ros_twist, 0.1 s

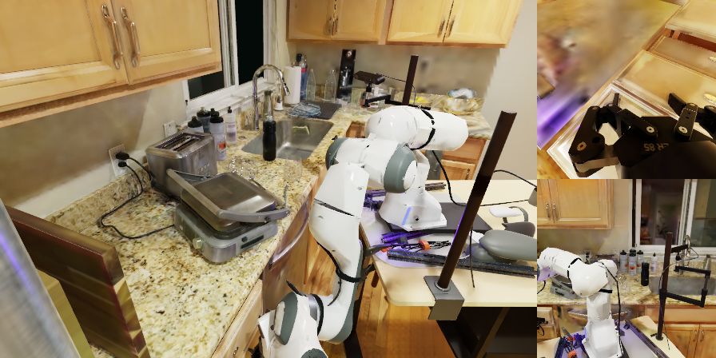R 504 330 -201, 39 -65 -65, 31 76 -57, 83. Camera 455 896 639, 2 -88 -48, -100 -2 0

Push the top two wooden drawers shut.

twist: {linear: {x: 0.026, y: -0.012, z: -0.002}, angular: {x: 0.00, y: 0.00, z: 0.00}}
gripper: {position: 0.084}
